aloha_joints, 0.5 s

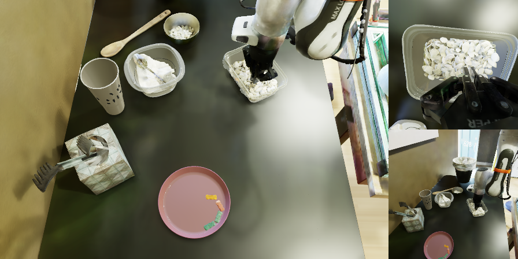R joints -8 24 2 -152 -9 176 -35, 400 -30 52, 0 0 -100, -59 81 0, 10. Camera 537 537 817, 4 -45 -89, -100 -8 0
[-0.148, 0.414, 0.035, -2.649, -0.151, 3.071, -0.603, 0.11]

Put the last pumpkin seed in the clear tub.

[-0.148, 0.412, 0.035, -2.654, -0.152, 3.071, -0.603, 0.04]
